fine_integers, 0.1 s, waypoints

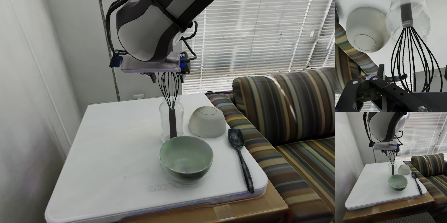R 733 93 221, 21 -45 -87, 85 53 -7, 87. Camera 311 470 448, 65 -56 -51, -67 -74 -4
73272,9312,22116,12838,23686,-4326,8724

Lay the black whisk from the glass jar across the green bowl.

73430,9258,21916,12907,23604,-4455,8723
